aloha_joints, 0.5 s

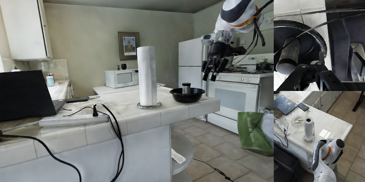R joints 12 -21 -27 -142 15 127 -79, 449 -55 438, 16 35 -92, -82 57 7, 50. Camera 243 692 539, 65 -73 -19, -75 -66 -7
[0.209, -0.371, -0.480, -2.481, 0.270, 2.216, -1.371, 0.57]

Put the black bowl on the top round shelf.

[0.228, -0.197, -0.691, -2.320, 0.606, 2.126, -1.473, 0.52]
